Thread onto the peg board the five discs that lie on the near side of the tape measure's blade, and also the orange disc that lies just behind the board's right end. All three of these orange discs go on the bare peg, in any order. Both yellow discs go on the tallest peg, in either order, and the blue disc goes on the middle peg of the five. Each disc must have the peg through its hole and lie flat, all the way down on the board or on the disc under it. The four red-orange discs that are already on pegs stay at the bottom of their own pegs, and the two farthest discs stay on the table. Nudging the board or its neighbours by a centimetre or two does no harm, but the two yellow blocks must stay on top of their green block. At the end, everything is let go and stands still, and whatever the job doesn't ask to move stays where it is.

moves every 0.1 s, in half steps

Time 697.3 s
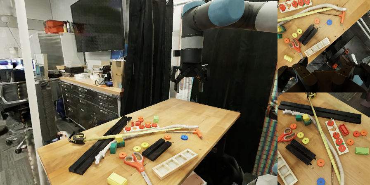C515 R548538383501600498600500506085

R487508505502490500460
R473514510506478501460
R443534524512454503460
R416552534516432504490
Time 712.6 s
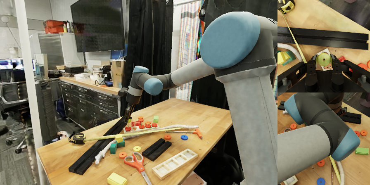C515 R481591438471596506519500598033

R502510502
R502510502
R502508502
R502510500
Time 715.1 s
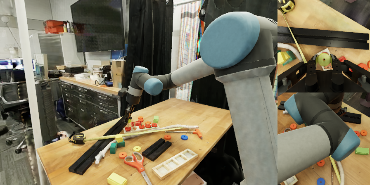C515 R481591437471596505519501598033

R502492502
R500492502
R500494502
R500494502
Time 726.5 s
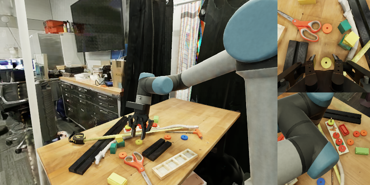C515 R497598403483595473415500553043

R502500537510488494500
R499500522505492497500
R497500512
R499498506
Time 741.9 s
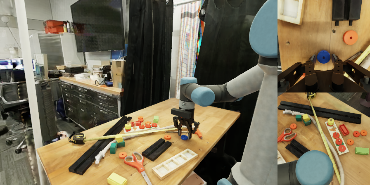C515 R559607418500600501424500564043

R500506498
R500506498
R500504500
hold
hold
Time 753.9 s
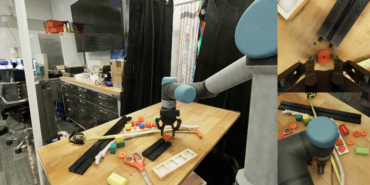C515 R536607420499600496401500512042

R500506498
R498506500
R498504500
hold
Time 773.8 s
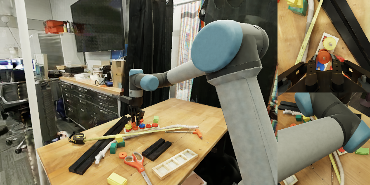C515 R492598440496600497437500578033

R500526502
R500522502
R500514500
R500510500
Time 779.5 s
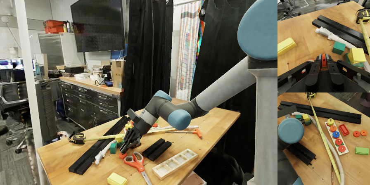C515 R480603384438575478466499594010

R502514502
R502512502
R502512502
R505510507
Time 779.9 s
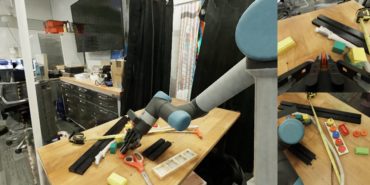C515 R480604384438575478466499594010

R508508510
R514506522
R519506533
R523504542
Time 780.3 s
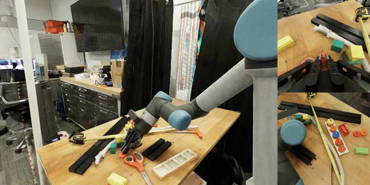C515 R481604386438575478466499594010

R527504551
R530504556
R530504558
R530504558
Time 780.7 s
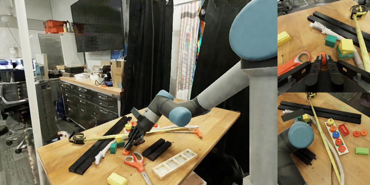C515 R484604391438575478466499594010

R527504553
R524504548
R521504542
R517504533
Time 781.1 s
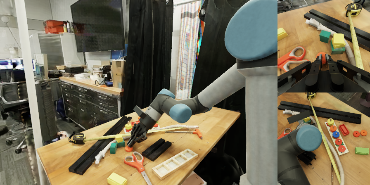C515 R487604397438575478466499594010

R513504523
R509504516
R506504510
R505504507
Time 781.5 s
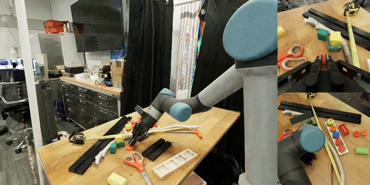C515 R488604399438575478466499594010

R503504505
R503504505
R502504502
R502504502
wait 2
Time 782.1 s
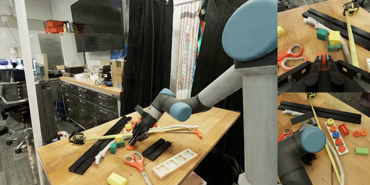C515 R488604400438575478466499594010

R502498500498500498536
R502494500498500498536
R502488498498500498536
R502484498500500498536
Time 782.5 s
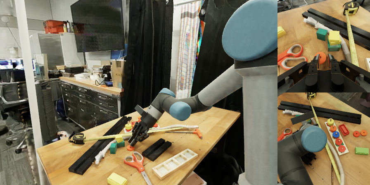C515 R488604400438575477466500594023

R500482498500500500524
R500482500502500500510
R500484500
R500488500
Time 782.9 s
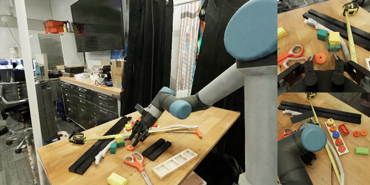C515 R489603400439576477466501594046

R498490500
R498492500
R498492500
R498494500
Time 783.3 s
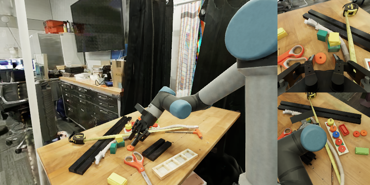C515 R489602400439576477466500594046

R498496500
hold
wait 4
R500490498500504498500
R500482498500508498500
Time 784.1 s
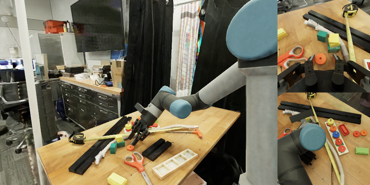C515 R488601400438576478466500594046

R495474493502528490500
R493470486504544484500
R492488482503558478500
R490506479503564476500
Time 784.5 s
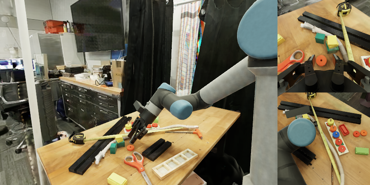C515 R487598399441580488481500598046

R494526482502554480500
R495540487501540486500
R498544491500526492500
R499546494499514496500
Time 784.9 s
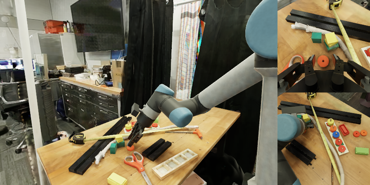C515 R486601397445583500499499600046

R501540496498508498500
R501536496
R503528497
R503522497
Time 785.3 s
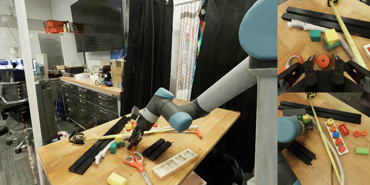C515 R486605397445584502502499600046

R503516497
R503512497
R503510497
R503508497
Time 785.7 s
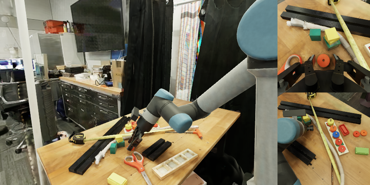C515 R486606397445584502502499600046

R502506498
hold
hold
hold
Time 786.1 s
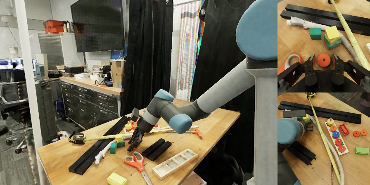C515 R487607397446584501502500600046

hold
hold
R500498500500500500460
R500498500500500500460
R500498500500500500460
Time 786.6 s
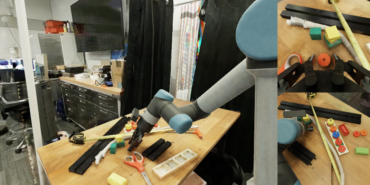C515 R487607397446584501502500600040

hold
R498498502500500500466
R498498500500500500467
R498484500500500500467
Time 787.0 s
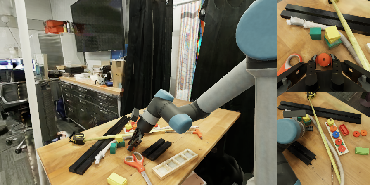C515 R487607397446584501502501600033

R500472500500500500467
R500450500
R500432500
R502424529
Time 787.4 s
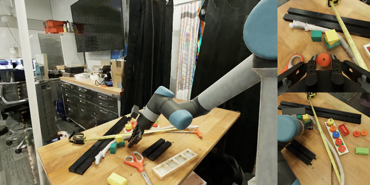C515 R487603397446584500502501600033

R504422556
R509434605
R515448643
R519466672
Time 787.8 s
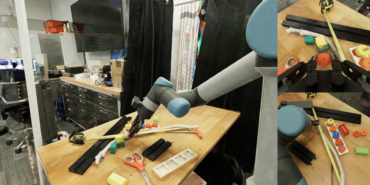C515 R487595405446584501502501600033

R521482691
R520492683
R519498670
R517502635
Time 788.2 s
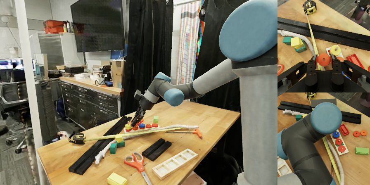C515 R490592429446584501502500600033

R512502603
R507504567
R505504540
R501504521
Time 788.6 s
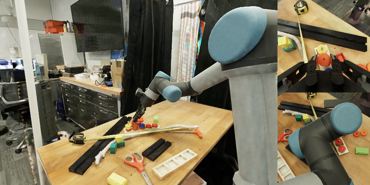C515 R491592438446584501502500600033

R502504511
R501504504
R500504502
hold
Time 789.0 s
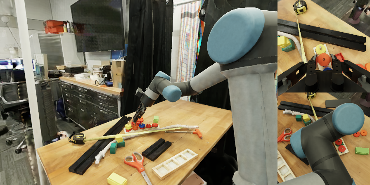C515 R491592439446584501502500600033

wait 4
R500500500
R502502500
hold
R502504500
R502506498
R502506498
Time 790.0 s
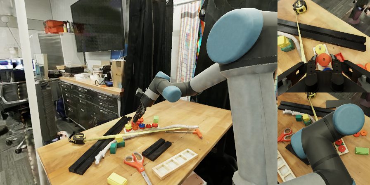C515 R491592440446584501502500600033

R502508498
R502508498
R502508498
R502508498
R500508498
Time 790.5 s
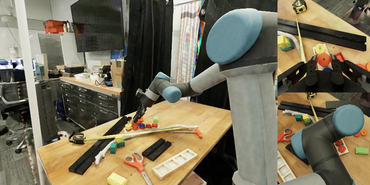C515 R491593440446584501502500600033

R500508498
R500508498
R500506498
R500506500
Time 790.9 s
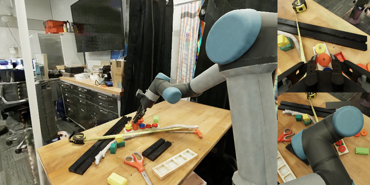C515 R491594440446584501502500600033

R500506500
R500506500
R500504500
hold
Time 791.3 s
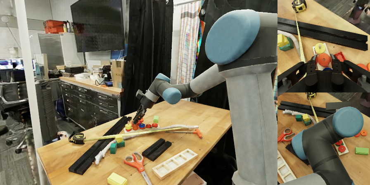C515 R491595440446584501502500600033

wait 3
R500506498
R500510498
R500516500
R500520500
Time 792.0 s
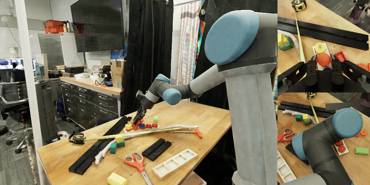C515 R491596440446584501502501600033

R500518500
R500516500
R500512500
R500508500
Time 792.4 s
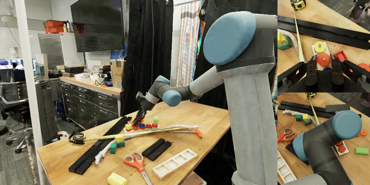C515 R491598440446584501502501600033

R500504500
hold
hold
R500500500500500500514
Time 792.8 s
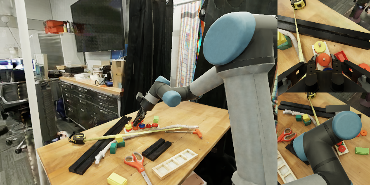C515 R491598440446584501502501600033

R500500500500500500513
R511482505501500494513
R521466507501500488513
R544434512501500476512
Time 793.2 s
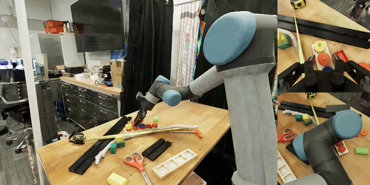C515 R493598440448585500502501600046

R564404516502500466500
R580388520501500459500
R589380522500500453500
R587394522500500455500
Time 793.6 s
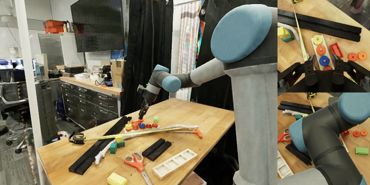C515 R500588442460591500502501600046

R583412521499498457500
R566436515499498467500
R551456511501498476500
R533472507502500484500
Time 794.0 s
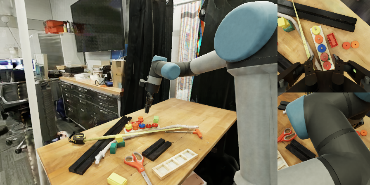C515 R509580444476597499502501600046

R520480504502500490500
R510486502
R504486501
R500488500
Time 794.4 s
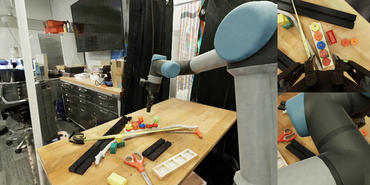C515 R511579445480598500502501600046

R500488500
R498490500
R498492500
R498494500
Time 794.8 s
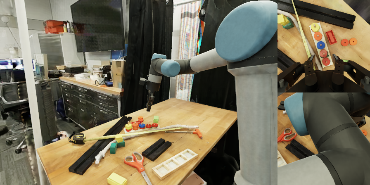C515 R511577445480598500502500600046

hold
hold
hold
hold
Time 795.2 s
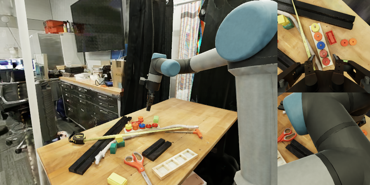C515 R511577445480598501502500600046

hold
hold
hold
hold
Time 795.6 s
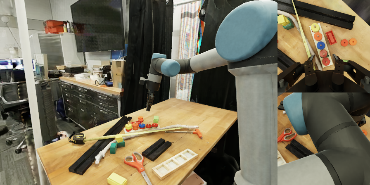C515 R511577445480598501502500600046

hold
hold
hold
hold
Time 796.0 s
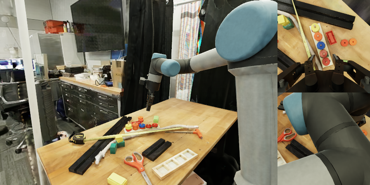C515 R511577445480598501502500600046

hold
hold
hold
hold
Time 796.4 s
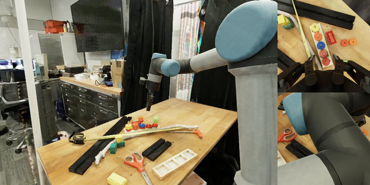C515 R511577445480598501502500600046

done
